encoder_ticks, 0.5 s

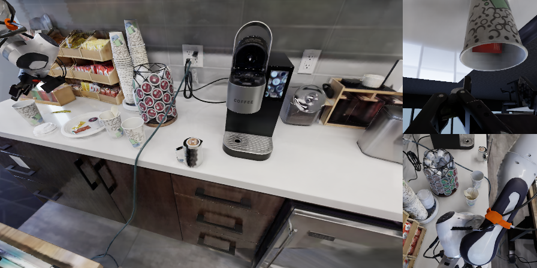R joints -10 45 47 -100 23 135 -103, 516 468 153, -30 68 -67, -92 -40 1, 63. Camera 68 -581 473, 76 24 -60, 29 -96 -1
1934,2557,2588,907,2308,3583,873,63

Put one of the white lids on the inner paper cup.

1936,2317,2536,731,2233,3602,1004,88
